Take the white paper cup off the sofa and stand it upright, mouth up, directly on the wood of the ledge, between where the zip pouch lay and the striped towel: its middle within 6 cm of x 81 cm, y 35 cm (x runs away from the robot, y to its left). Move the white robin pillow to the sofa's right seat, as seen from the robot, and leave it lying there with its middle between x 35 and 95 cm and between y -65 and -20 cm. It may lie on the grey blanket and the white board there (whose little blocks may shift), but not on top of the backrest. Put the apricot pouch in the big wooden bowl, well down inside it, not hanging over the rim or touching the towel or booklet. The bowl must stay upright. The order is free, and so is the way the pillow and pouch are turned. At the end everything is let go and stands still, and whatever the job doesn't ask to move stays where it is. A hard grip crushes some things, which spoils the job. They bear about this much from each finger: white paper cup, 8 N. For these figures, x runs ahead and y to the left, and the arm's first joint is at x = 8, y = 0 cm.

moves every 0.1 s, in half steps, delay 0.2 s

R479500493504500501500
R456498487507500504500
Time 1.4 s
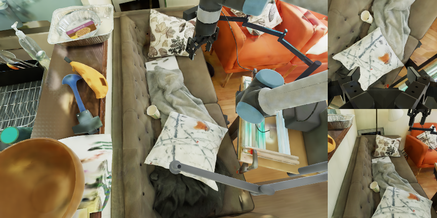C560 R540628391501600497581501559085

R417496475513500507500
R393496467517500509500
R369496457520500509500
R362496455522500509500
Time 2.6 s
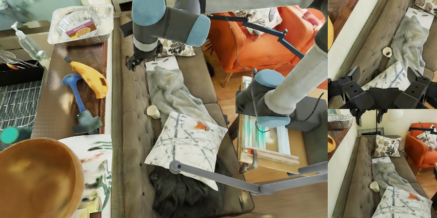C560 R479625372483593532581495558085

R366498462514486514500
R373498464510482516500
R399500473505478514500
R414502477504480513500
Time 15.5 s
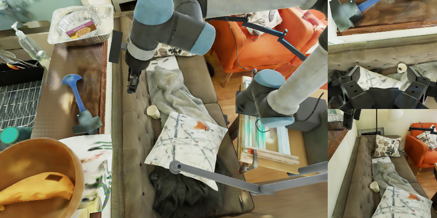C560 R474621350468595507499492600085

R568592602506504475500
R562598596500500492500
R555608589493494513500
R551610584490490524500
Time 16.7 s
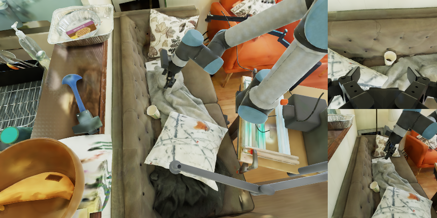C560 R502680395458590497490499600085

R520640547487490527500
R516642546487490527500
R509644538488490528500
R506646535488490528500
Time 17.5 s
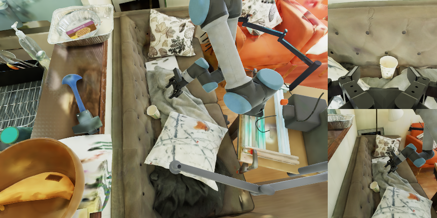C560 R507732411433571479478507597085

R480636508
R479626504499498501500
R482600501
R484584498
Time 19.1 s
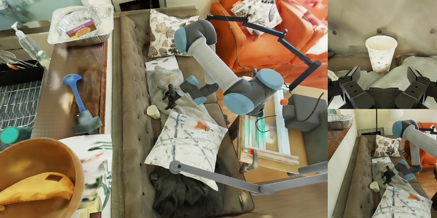C560 R500773414433570477476508597085

R445558478492486497500
R448556478493490498500
R455548479
R459544481
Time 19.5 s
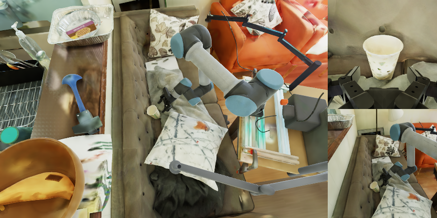C560 R491782411436570469469513594085

R462544481
R468536484500500500495
R476528487500500500495
R487514493500500500495
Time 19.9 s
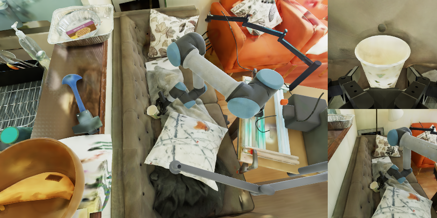C560 R484790408436570468468514594085

R494506497
hold
hold
R494486500
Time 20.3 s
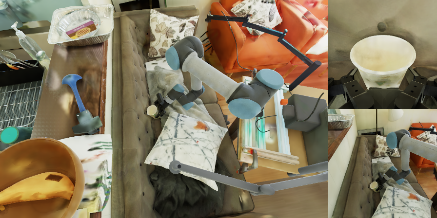C560 R482793406436570468468514594080

R487470501
R484456501
R484454501
R489448500501500504500
R490442498501500507500
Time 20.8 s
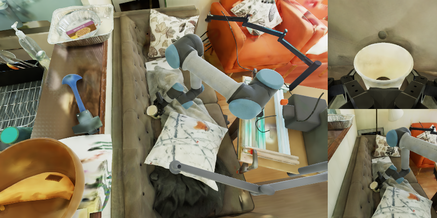C560 R480788406436570468468514594080

R496422496501500516500
R499406493501500521500
R502406493501500524500
R503418494501500521500
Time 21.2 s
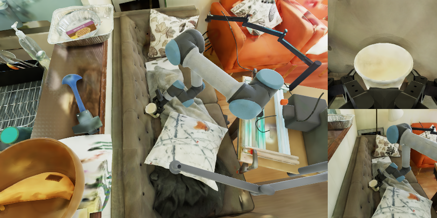C560 R479777405432567468468512594080

R503444497500500514500
R501458499501500510500
R499478501
R499488504
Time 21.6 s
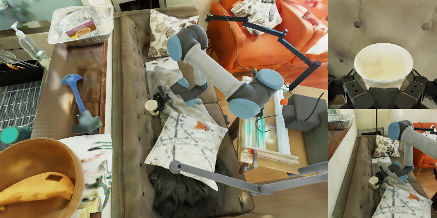C560 R480764404425558468466508594080

R499494504
R499494504
R497494503
R497496503
R499496501
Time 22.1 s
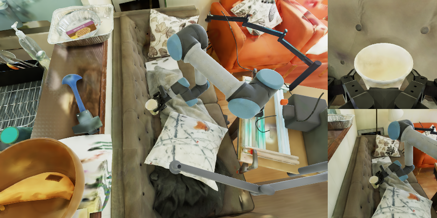C560 R480763404424558469466507594080

hold
hold
hold
hold
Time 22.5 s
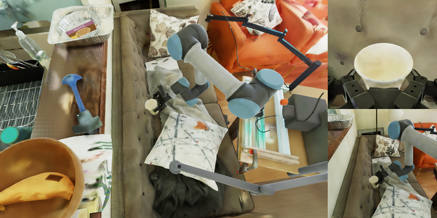C560 R479762404424557469466507594080

R494480494
R490460487
R481420474500502503500
R477396464499504504500
R468370456500506506500
R467364451500504506500
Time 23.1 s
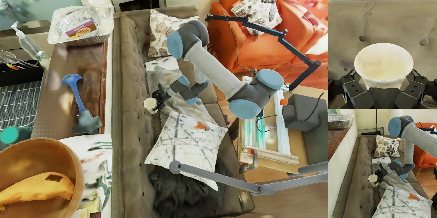C560 R477753401423557469467506594080

R466358450501504504500
R467358451501504504500
R467358451501506504500
R467360451500504506500
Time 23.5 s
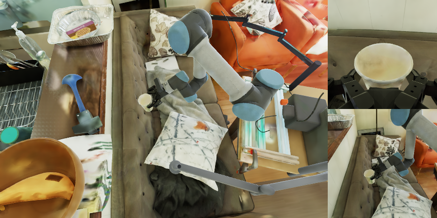C560 R471728393421554472469505595080

R467360449500504506500
R467360449500504506500
R467360449500506506500
R467360451500506506500
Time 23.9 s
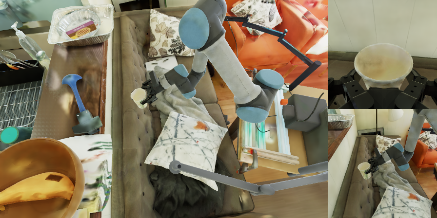C560 R465702384418551474472504596080

R467360451501504504500
R467360451501504504500
R467358451501504504500
R466358450500506506500
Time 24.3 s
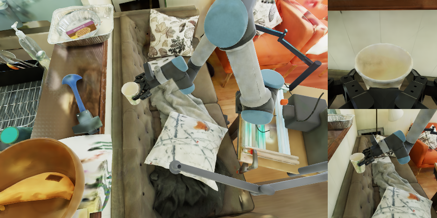C560 R459676375415548477475502597080

R464358448500504506500
R463360447500504506500
R456366445500504506500
R449368441500506506500
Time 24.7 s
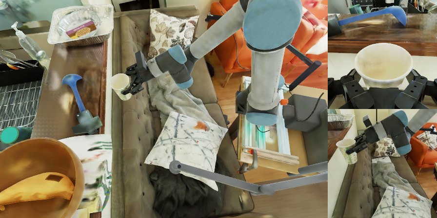C560 R452650366413545480478501597080

R442386437500506506500
R439398437
R432422435
R425434434
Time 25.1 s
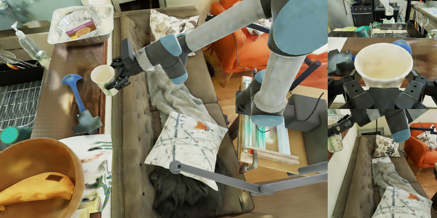C560 R443627356411542482481501598080

R416458428
R409470426
R407486426
R407490426
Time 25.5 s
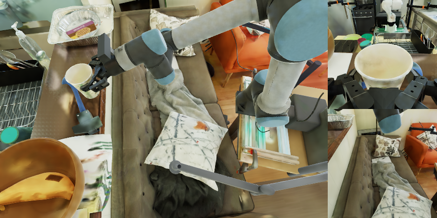C560 R429614344411541483481500598080

R422506436
R434518447
R461542465
R475556477
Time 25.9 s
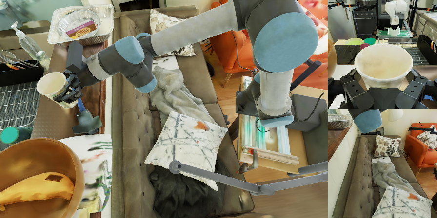C560 R413612332411541483481500598080

R495568489
R500568494
R506568497
R506566497
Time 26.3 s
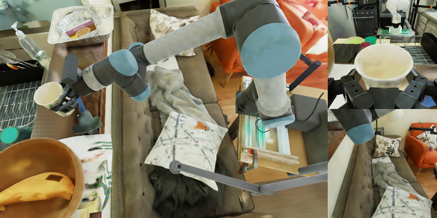C560 R409620328411541483481500598080

R503558497
R503550497
R501542499
R503538497
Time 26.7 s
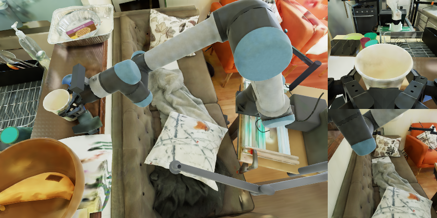C560 R410629328411541483481500598080

R501528499
R500520497
R499514499
R499512499
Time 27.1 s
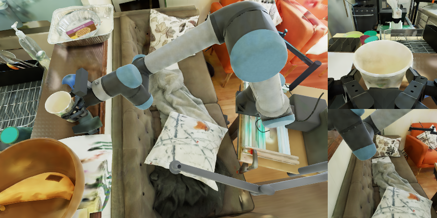C560 R411633328411541483481500598080

R500510500
R500510500
R500508500
R500504500
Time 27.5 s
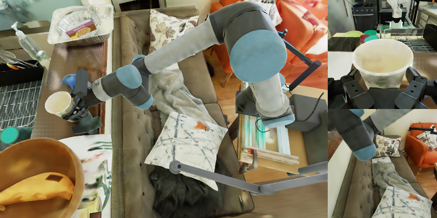C560 R411634328411542483481500598080

hold
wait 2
R516494502500500500505
R532486505500500500505
R563468511500500500505
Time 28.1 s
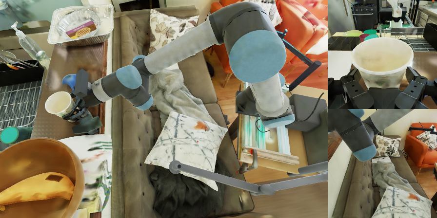C560 R411635328411542483481501598080

R583456517
R600462529500502503500
R601476536499504504500
R598514553497510508500
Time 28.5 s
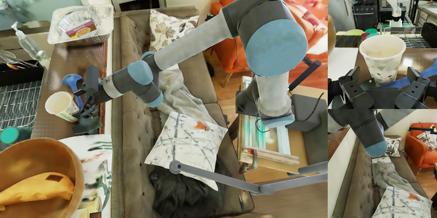C560 R422631330411542483481501598085

R594544565494514511500
R591572577493516515500
R592576581493516515500
R589582584493516513500
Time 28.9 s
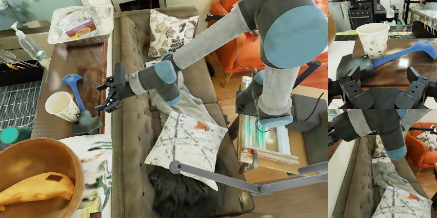C560 R440635339408538488488502599085

R586586584494516511500
R582590585494514511500
R578594586494514511500
R576598588499498496490
